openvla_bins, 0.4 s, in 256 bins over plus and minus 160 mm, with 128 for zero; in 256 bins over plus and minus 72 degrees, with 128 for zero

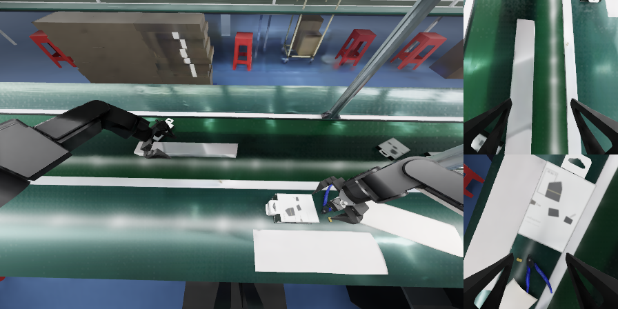R 320 171 446, -33 60 73, -39 -79 47, 85. L -255 -32 542, 57 42 71, 0 86 -51, 99. Base. Camera 590, 0 -51 -86

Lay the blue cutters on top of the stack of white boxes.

197 123 156 131 114 102 188 128 128 128 128 128 128 255 128 128 128
